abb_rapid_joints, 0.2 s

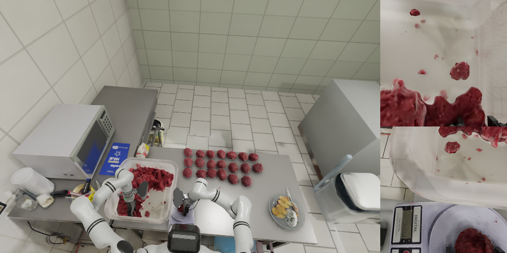R joints 69 106 -112 -85 -115 -96 155, 289 27 59, -2 25 -97, 100 8 0, 66. L joints -42 -61 125 81 87 96 -123, 243 328 49, -27 0 -96, -96 0 27, 40. Camera -41 -12 1200, 65 3 -76, 7 -100 2
T_ROB_R: MoveAbsJ [68.9,106.0,-111.9,-84.5,-114.5,-96.3,154.7], vmax, fine, tool0;
T_ROB_R: g_MoveTo 65.6;
T_ROB_L: MoveAbsJ [-42.1,-61.4,124.6,81.0,87.4,96.4,-123.1], vmax, fine, tool0;
T_ROB_L: g_MoveTo 40.2;

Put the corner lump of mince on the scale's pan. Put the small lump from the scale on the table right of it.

T_ROB_R: MoveAbsJ [68.1,106.1,-112.1,-85.0,-115.1,-95.6,154.5], vmax, fine, tool0;
T_ROB_R: g_MoveTo 60.9;
T_ROB_L: MoveAbsJ [-42.1,-61.4,124.6,81.0,87.4,96.4,-123.3], vmax, fine, tool0;
T_ROB_L: g_MoveTo 34.4;
